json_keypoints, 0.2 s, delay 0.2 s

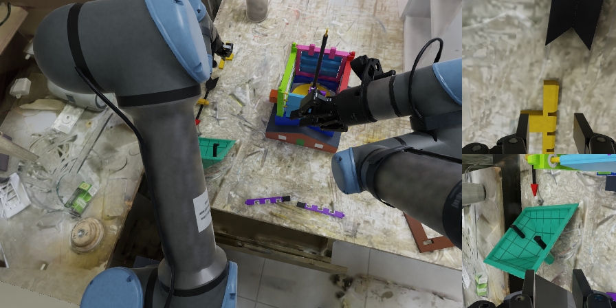R 451 12 265, 4 76 -64, -3 -64 -76, 30. L 762 321 73, 34 1 -94, -3 100 0, 35. Camera 91 7 885, 36 21 -91, 23 -96 -13
{"right": {"points": [445.9, -79.4, 342.6, 451.6, 28.3, 284.4, 450.2, -3.8, 246.3]}, "left": {"points": [721.5, 320.5, 185.6, 761.7, 348.9, 72.7, 763.2, 293.5, 72.9]}}

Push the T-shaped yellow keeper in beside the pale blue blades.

{"right": {"points": [445.6, -78.6, 341.4, 452.0, 29.2, 283.6, 450.0, -2.2, 245.7]}, "left": {"points": [724.1, 322.0, 182.1, 764.3, 351.8, 69.5, 765.3, 296.1, 68.9]}}
